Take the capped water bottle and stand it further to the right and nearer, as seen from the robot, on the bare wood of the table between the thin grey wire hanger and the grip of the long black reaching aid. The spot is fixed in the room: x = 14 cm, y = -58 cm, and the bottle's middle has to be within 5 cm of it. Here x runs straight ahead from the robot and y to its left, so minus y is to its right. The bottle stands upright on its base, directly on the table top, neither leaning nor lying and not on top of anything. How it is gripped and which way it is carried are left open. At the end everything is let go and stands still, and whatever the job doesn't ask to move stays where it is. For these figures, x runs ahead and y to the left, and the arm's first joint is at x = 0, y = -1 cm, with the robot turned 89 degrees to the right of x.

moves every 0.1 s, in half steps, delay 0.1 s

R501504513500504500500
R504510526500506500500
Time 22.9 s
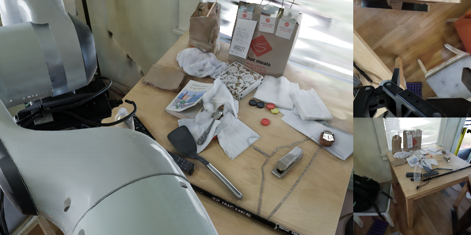C549 R447643353495599490410491456087e508589255

R507522559502516499500
R514532590501524497500
R521546625501532495500
R527556650500538493500
R527562666500542493500
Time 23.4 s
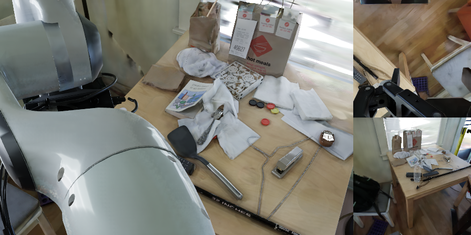C549 R448648364493600493406491466087e504585260

R528562675499544491500
R527560677499544491500
R526560680499544491500
R526562680499544491500
R526564680499544491500
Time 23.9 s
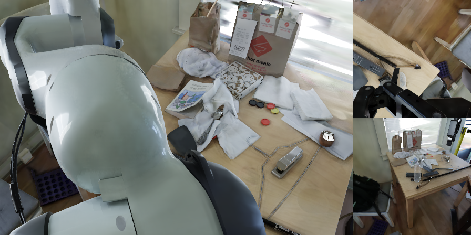C549 R452660393494600496401494491087e492575281

R525570678499544491500
R525574678499544491500
R526580676500544493500
R525586674502544492500
R526590660502542492500
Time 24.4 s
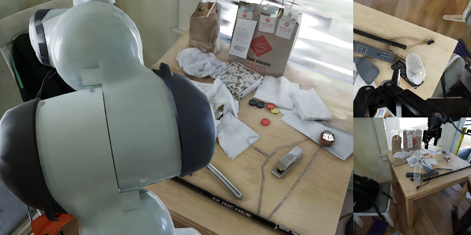C549 R456674421496600498402496519087e484573309

R523590647502540492500
R519584617500528493500
R515578596501518495500
R512560567500510496500
R512546547501506497500
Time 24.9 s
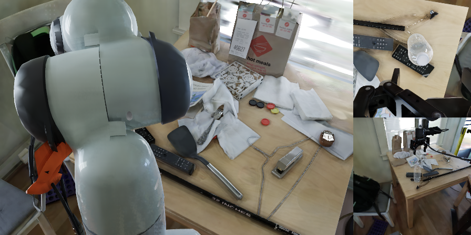C549 R458691441498600499407499536087e479579331

R510522532
R510506524
R507496519
R508494516
R508496516
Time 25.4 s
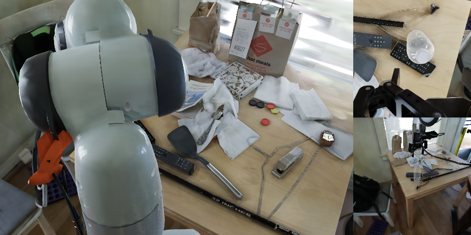C549 R459696444499600499407499537087e478581336

R508496514
R507498512
R506500510
R503502505
hold
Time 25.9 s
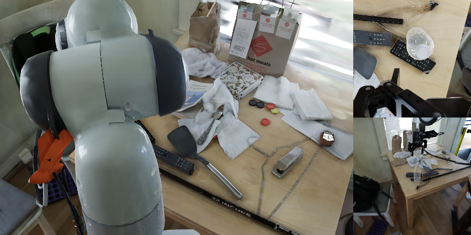C549 R459695446499600500408499538087e478581337

hold
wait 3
R499510494
R498522489
R497548483
R497572479
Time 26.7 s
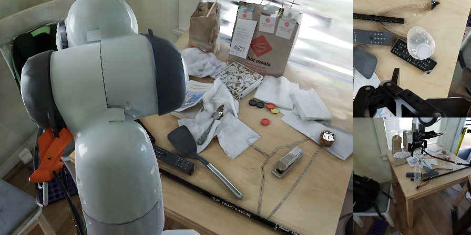C549 R460697446499600499408500538087e478582338

R495582480
R496584481
R496568486
R496550489
R497532490
